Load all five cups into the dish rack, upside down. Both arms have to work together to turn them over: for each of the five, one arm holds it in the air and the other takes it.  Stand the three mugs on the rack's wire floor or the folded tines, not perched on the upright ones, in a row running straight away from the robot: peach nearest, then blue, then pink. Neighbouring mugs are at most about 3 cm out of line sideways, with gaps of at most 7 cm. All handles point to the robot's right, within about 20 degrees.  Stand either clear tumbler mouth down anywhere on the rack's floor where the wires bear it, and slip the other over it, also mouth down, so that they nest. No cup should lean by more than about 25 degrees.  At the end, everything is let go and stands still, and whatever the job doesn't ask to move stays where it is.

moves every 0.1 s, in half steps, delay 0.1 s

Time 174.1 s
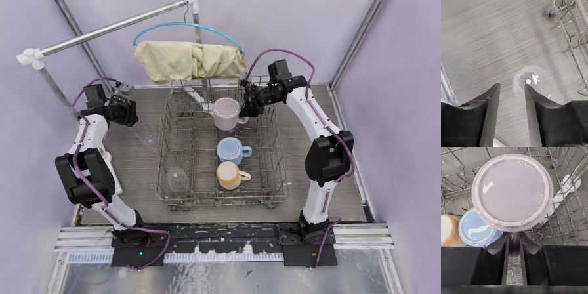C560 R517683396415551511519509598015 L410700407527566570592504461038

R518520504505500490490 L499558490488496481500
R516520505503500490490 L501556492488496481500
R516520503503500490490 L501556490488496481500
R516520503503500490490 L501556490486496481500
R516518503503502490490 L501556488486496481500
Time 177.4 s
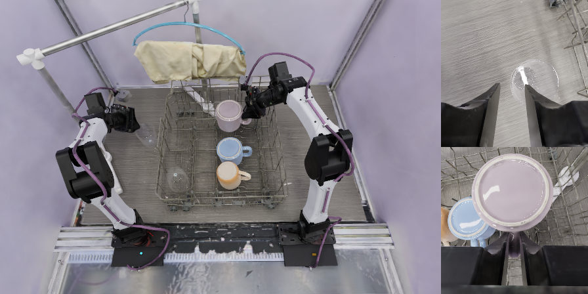C560 R520687397418556512518504598015 L408711405532568567594488467038

R505506512497500488490 L500506504
R507522509495500488490 L500512504
R507534507493500489490 L499516506
R508546503493500491490 L501522506
R506550503495498490490 L501530506
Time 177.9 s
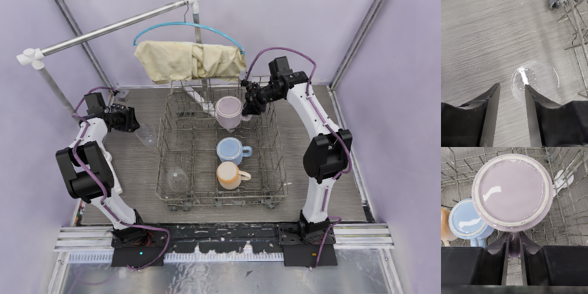C560 R520684398418556512517503599015 L408711406531567567594489467038

R504562506495496492490 L503538506
R502578504495492492490 L504544504
R502596504493488493490 L506548505
R500604504493486493490 L506550503492500501500
R498602504494486495490 L506548503492500501500
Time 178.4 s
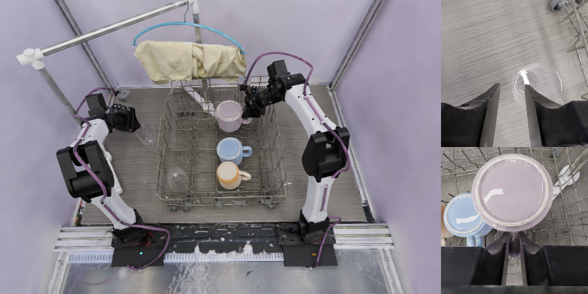C560 R520689398419558510514503599015 L408712407531566569594490467038

R498596500496486498490 L504546504494498501500
R498586498496488498490 L502544502
R498578496498492500490 L502544502
R496560498496494502490 L502540502494498501500
R496556496 L502540502494498499500
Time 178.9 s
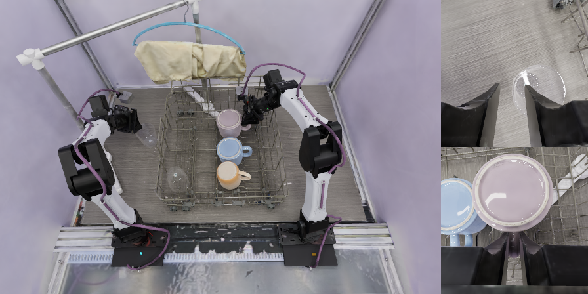C560 R520702399420560504508504600015 L409715408531566568594491466038

R496548496 L504540500494498499500
R497544494 L504538500494498499500
R497546490494498503490 L504540498492498499500
R497546490494498503490 L504538498492500499500
R497544490492498503490 L504538498492500501500
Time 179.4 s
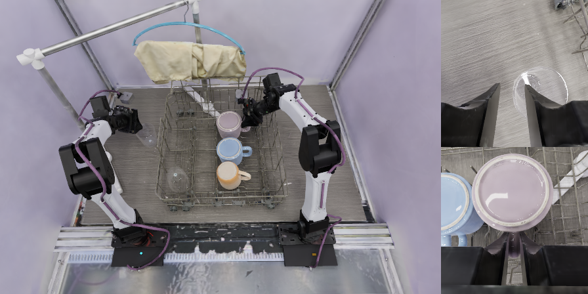C560 R520706399420560504507502600015 L409717409531566569594491467038

R497540490492498503490 L504536498494500501500
R497540492492498503490 L504534498494500501500
R497540490492498503490 L504534498
R499542488490498501490 L504534498494498501500
R499540488490498501490 L504536498494498501500
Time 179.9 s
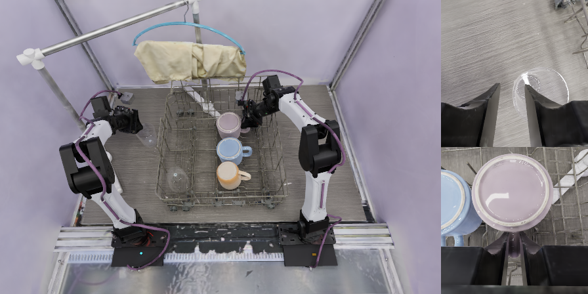C560 R520709400420560505507501600015 L409717409531566569594491466038

R499538488490498501490 L504536496492498499500
R499536488490498501490 L502534496492498499500
R499534488490498501490 L502534496492498499500
R499534488490498501490 L502532496492498499500
R499534486490498501490 L502528496494498501500
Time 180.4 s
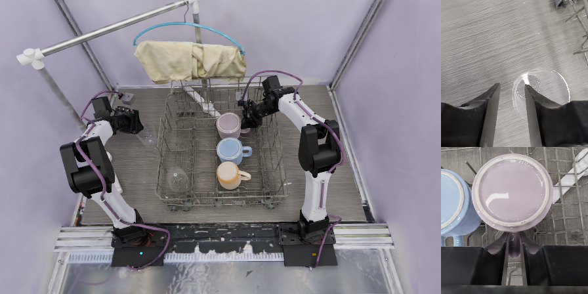C560 R520709400420560505507501600015 L409718409531566568594491467038

R499532486492498501490 L502518496
R499520490494498503490 L500508498
R501516494
R502506500 L498496502
R502508498
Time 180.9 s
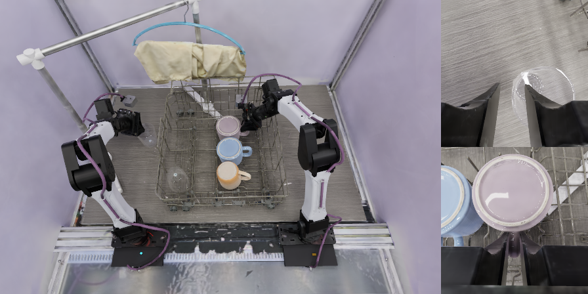C560 R520712398419559502506504600015 L410722408530568567594490468038

R502508498
R502508498
R502506498
R502506498
R502506498
R502506498
R502506498
R502506498
R502506498
R502506498
R502506498
R502506498
R502506498
R502506498
R502506498
R502506498 L500500500500502498463
R504506498 L500500500500502498463
R504506498 L500500500500502498475
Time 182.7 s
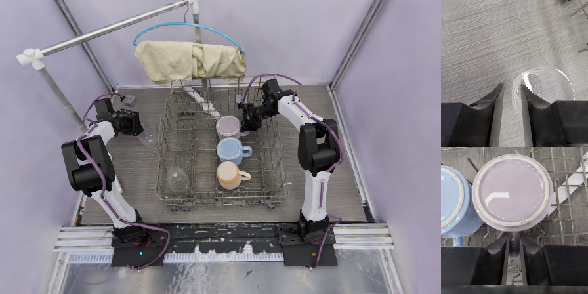C560 R520712398419558502506504600015 L410722408530568567594490468026

R504504498 L502500500500502500493
R504504498 L504500500500502500493
R504504500 L502500500500502500493
R504504500
R504504500
R504504500
R504504500
R502504498
R502504500
R504504500
R504504500
R504504500
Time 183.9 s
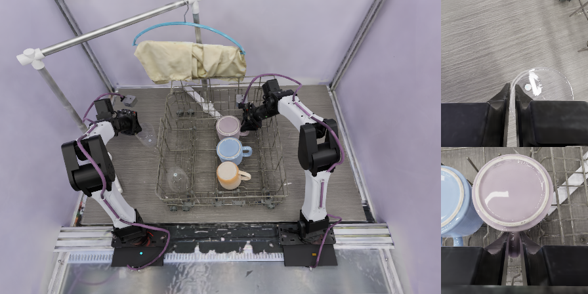C560 R520712398419558502506504600015 L410722408531568567594490467008

R502504500
R502504502
R502504502
R502504502
R502502502
R502502502
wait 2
R500500502500500498523 L502490500
R500498502500500500523 L502480500
R498496502502500500521 L501452494
R491474507507498507500 L499424492
R490464505507498509500 L499396492
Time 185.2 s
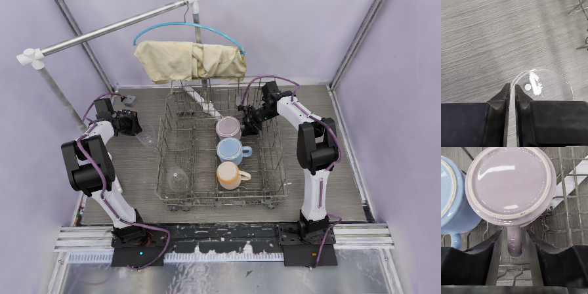C560 R521717398422562501507508599037 L410722407531569565594488467008

R495462506509498509500 L499370492508500501493
R497460506509498509500 L501358490512500503493
R504452504507498509500 L503356488512500503493
R514444503507498509500 L507366485508500501493
R524436504509498509500 L509372483506500501493
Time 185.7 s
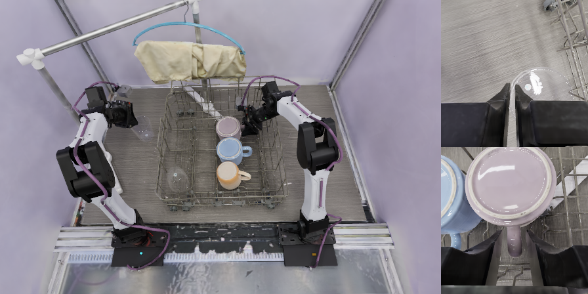C560 R521717398422562501507508599037 L410707406532570564594488467008

R525436506509498511500 L509398485
R535418507509500511500 L514386471506498497493
R547398506509504511500 L516368456506496496493
R542392502507508511500 L519362442509492493493
R528396496507512511500 L522362432511490491493
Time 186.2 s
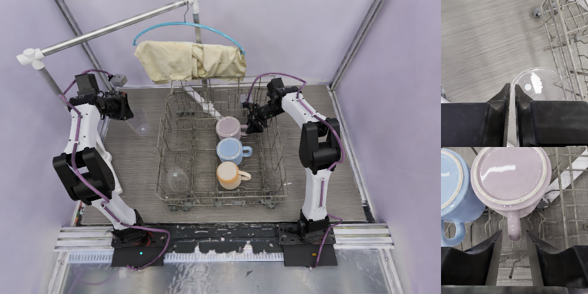C560 R527712398421562500507508599037 L411689404532570564594487468008

R515396487509512511500 L527380421511490487493
R501402490511510513500 L521412440507490487493
R493404487513514517500 L517424440507490485493
R490414483510518519500 L515428437507488483493
R490420481510524519500 L518420426507486483493
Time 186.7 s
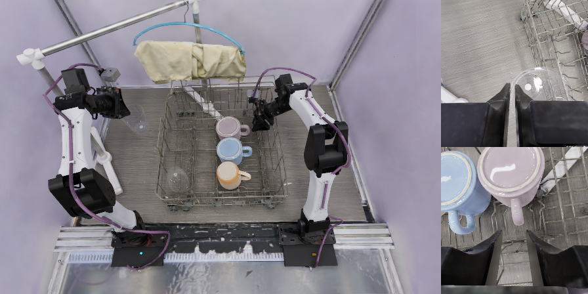C560 R531707396422563504515512598037 L416674393533567567594483470008

R490418497516520519500 L517426436509488485493
R488416503518522523500 L524428434509488485493
R487416507518524525500 L526434432507488483493
R488422501516526527500 L528436423506486481493
R487422507518520525500 L521446436507488485493
